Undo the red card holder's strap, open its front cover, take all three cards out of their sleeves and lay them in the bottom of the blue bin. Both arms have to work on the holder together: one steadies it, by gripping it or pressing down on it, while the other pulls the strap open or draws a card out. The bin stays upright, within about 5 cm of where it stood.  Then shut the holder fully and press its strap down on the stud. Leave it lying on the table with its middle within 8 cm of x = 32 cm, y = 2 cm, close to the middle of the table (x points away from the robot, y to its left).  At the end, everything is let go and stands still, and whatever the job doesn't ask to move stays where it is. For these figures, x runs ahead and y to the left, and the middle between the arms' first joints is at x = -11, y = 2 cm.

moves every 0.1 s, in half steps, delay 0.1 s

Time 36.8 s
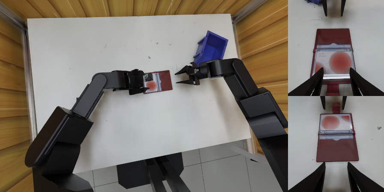C581 R557642278430570489485501599040e642599233 L522643271576564510514499401047e438597212

L486510510
L489512509
L491512507
L494506503
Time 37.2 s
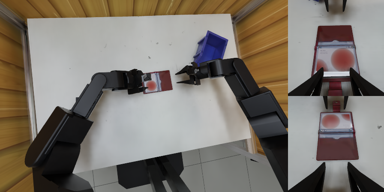C581 R558642278430571489485500599040e642598233 L521645272576565511514500401047e438597212

L498502502
hold
hold
L497498504
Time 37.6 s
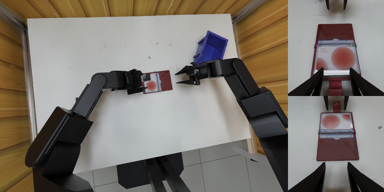C581 R557642278430571489485500599040e642598233 L520646272576565511514500401047e438597211

L497498504
hold
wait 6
R470500496500500502472
R443498492500498502472
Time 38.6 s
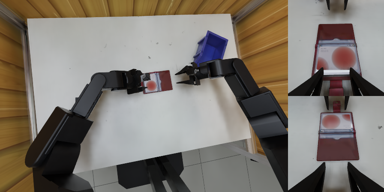C581 R557642278430571490486500599034e642598233 L520646273576565511514500401047e438597211

R433498487499496504484
R412492482501494506500
R414494482499494506500
R420494483499494506500
